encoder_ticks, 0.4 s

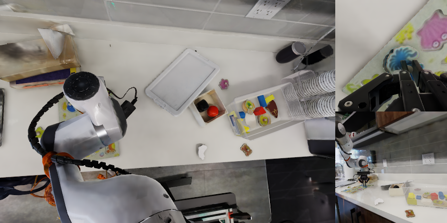R joints 33 31 -4 -104 9 136 -27, 558 355 34, -2 8 -100, -77 63 7, 11. Camera 454 200 700, 16 -17 -97, -4 -99 17
2426,2406,2004,867,2153,3594,1741,11

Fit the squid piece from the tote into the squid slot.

2424,2421,2007,876,2156,3604,1735,0
